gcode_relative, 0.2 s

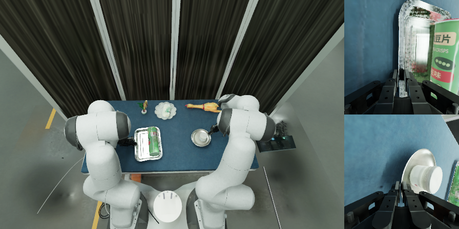R 457 -294 52, -27 59 -76, -32 69 65, 5. L 366 251 28, 10 -61 -79, 13 -78 61, 11. Camera -167 -4 1185, 57 -1 -82, 2 -100 2

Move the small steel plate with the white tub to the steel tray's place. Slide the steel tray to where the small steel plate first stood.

T1 G91 G1 X0.9 Y-0.2 Z4.3 A0.2 B0.1 C0.1 S0.2
T2 G91 G1 X0.0 Y0.0 Z0.0 A0.0 B0.0 C0.0 S0.0
